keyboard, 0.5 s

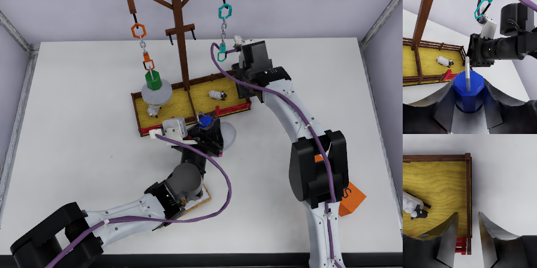R 120 857 489, -14 82 55, 97 0 26, 30. L 4 713 315, 14 -1 99, 83 -55 -12, 36. Camera 899, -2 93 37, 100 2 0

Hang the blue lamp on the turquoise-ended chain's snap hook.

R> a1 x30 L> x36
